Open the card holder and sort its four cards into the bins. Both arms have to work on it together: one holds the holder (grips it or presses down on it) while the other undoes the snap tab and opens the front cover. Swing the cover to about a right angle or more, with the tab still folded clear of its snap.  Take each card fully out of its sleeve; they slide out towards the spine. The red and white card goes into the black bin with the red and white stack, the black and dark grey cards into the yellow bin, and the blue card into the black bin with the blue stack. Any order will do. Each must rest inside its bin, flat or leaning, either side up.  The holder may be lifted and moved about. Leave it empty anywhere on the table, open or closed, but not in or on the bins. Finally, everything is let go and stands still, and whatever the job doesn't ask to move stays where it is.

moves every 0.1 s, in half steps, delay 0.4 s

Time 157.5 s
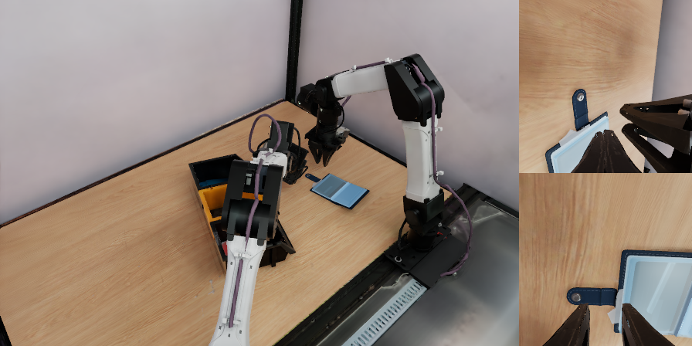C540 R543690484500600500578500438021 L526685477543561566542421545000

R505492491487504502500 L526528494484506494500
R505492488485504503500 L523522491487506494500
R505494488480504502500 L522518487490506497500
R507496485477504499500 L519514484490506497500
R507498482477502499500 L517514486491506498500
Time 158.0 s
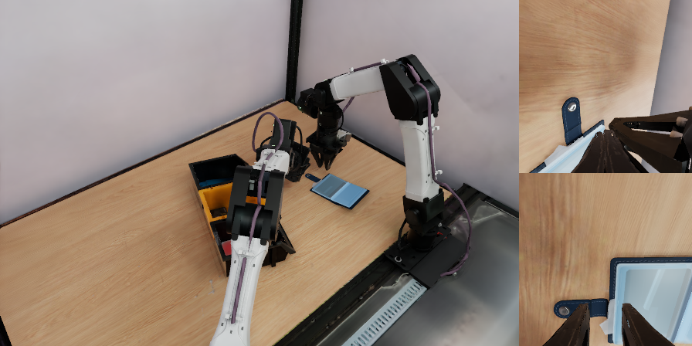C540 R545693483503600494577494436021 L530688482546562564539421547000

R504492483483502501500 L517514486491506498500
R502488486486500504500 L517514486491506498500
R498484490490500505500 L515512489491504498500
R496484492492500504500 L512510492494502498500
R496484492492500504500 L505506494
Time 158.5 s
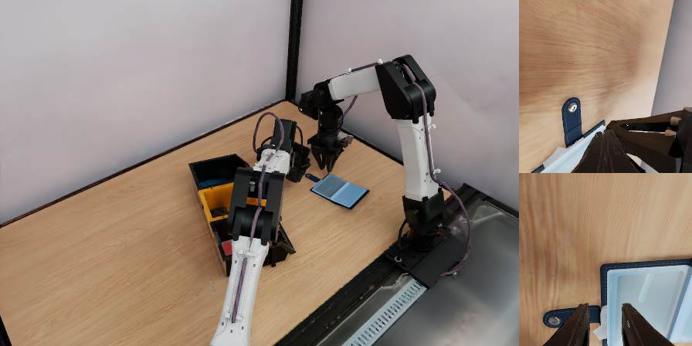C540 R546695482505599487575487435021 L530688482547562562539422548000

R496484492492500504500
R497488495493498505500 L497500500
R500494494 L494502500
R502498494 L497502500
L496500502
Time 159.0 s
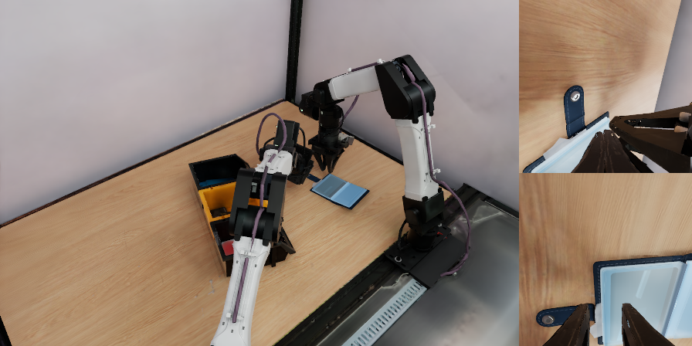C540 R546694481504599485575487435021 L533689480549564559539423550000

L496502499
L497502500
L497502500
L497494503
L498492506
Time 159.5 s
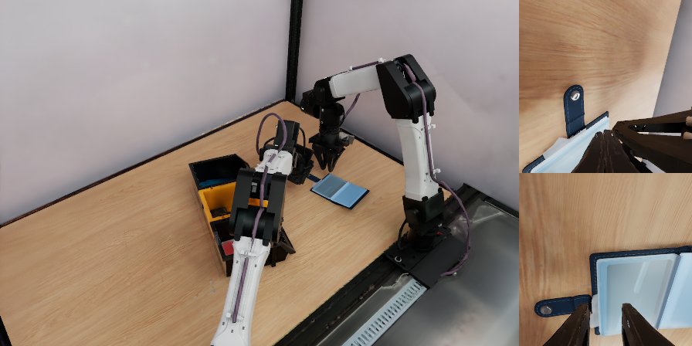C540 R546693480503598482575486436021 L533690480549564559539423550000

L499492504
L499492504
L499492504
L499492504
L499494502
L499494502
L499494502
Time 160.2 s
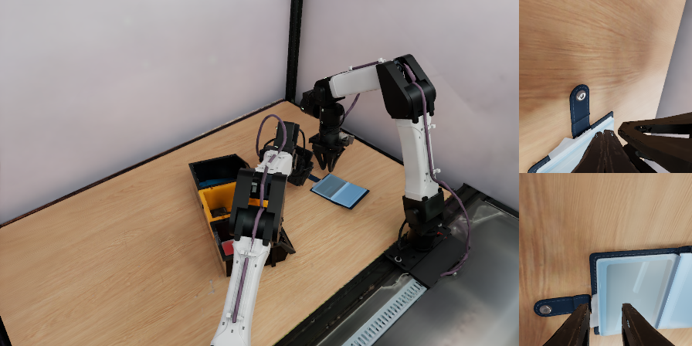C540 R546693480503598482575486436021 L533691480549564559539423551000

L500494500
L500496500
L500496500
R502510501 L508500509502502501500
R504520501 L519504518502504501500
R506528500 L519520521
R508534496 L515550513
R505534497 L511584493489504504500
